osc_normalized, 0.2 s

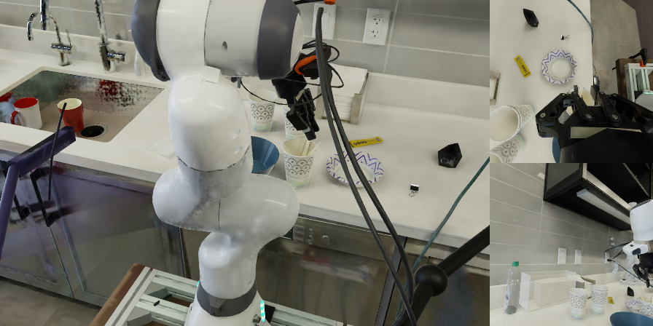R 401 -72 170, 0 -47 -88, -100 -1 0, 35. Camera -589 -246 790, 76 27 -58, 33 -94 -1

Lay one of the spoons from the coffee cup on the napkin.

[0.000, -0.027, -0.058, 0.000, 0.000, 0.000, 0.18]
